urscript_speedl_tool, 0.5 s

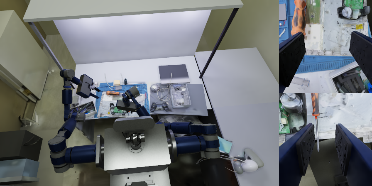R -90 1180 521, 3 99 13, 98 0 -19, 24. L -340 1119 645, 52 85 -1, -3 0 -100, 54. Camera 1258, -1 86 50, 100 1 0

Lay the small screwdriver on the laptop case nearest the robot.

speedl(in_tool([-0.009, -0.020, -0.003, 0.03, 0.01, -0.13]), a=5) # right
rq_move(184) # right
speedl(in_tool([0.000, 0.000, 0.000, 0.00, 0.00, 0.00]), a=5) # left
rq_move(95) # left
